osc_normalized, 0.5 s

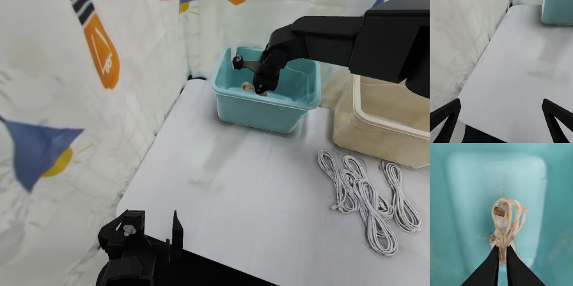R 684 -124 100, 13 9 -99, 96 -26 10, 8. L 289 162 120, 85 7 -53, 1 -99 -12, 99. Base. Camera 218 24 557, 50 0 -86, 0 -100 0

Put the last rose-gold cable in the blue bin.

[0.020, 0.012, -0.122, 0.016, -0.009, -0.016, 1.00, 0.000, 0.000, 0.000, 0.000, 0.000, 0.000, -0.98, 0.000, 0.000, 0.000]
